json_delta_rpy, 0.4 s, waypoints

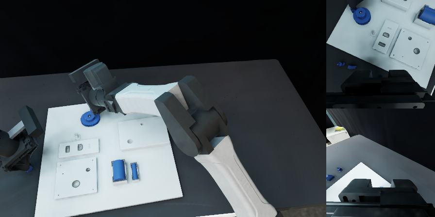R 498 141 33, 65 51 -56, 62 -79 0, 12. L 306 329 27, 18 -36 -91, -89 -45 0, 9. Camera -115 0 707, 64 -10 -76, -15 -99 0

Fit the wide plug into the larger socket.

{"right": {"position": {"x": -1.1, "y": -1.7, "z": 3.8}, "rotation": {"roll": -0.9, "pitch": 0.9, "yaw": 0.0}, "grip": 0.37}, "left": {"position": {"x": -0.4, "y": -1.1, "z": 16.9}, "rotation": {"roll": 0.0, "pitch": -0.4, "yaw": 0.0}, "grip": 0.00}}
